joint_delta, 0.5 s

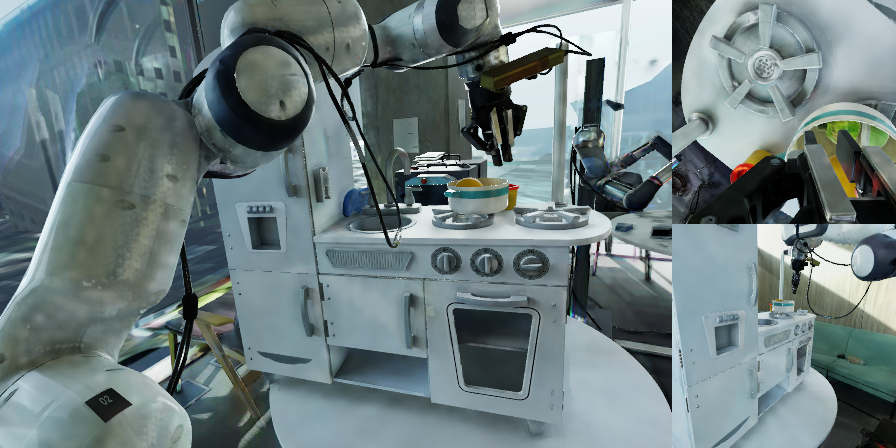R joints 5 30 -30 -55 12 98 -69, 725 -189 138, 23 -14 -96, -72 64 -26, 20. Camera -65 -359 220, 77 59 -24, 58 -81 -10

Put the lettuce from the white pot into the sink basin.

R488526519539531452505499
